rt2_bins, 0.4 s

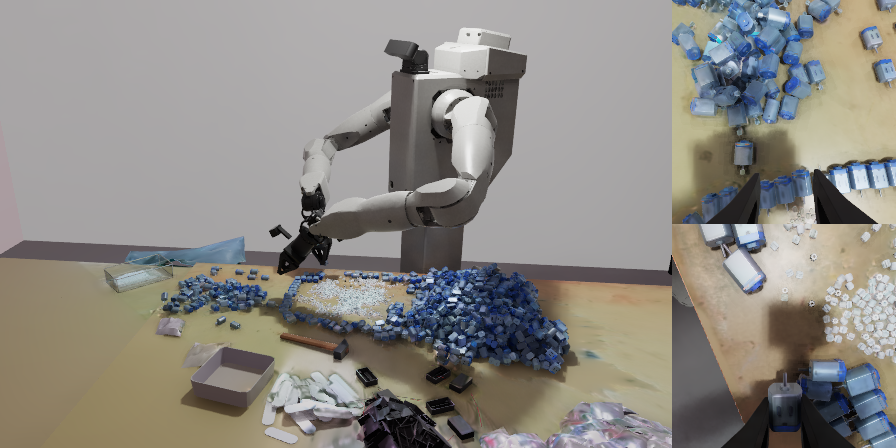R 409 -12 54, -13 12 -98, 70 71 0, 19. L 589 126 108, 48 -37 -80, -62 -78 -1, 32. Camera 1007 1761 871, -32 -88 -34, -94 34 0

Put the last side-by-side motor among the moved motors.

0 173 116 134 127 128 146 255 128 128 128 128 128 128 160
